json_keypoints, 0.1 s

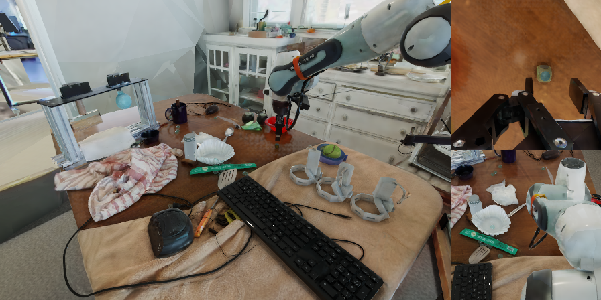R 663 -353 59, 0 0 -100, -33 94 0, 41. Camera 372 515 522, 47 -72 -51, -84 -54 -2
{"arm": {"points": [663.3, -352.9, 179.1, 672.9, -381.6, 59.1, 652.9, -324.1, 59.1]}}

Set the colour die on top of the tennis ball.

{"arm": {"points": [664.8, -352.7, 159.4, 672.9, -381.8, 39.4, 656.0, -323.7, 39.4]}}
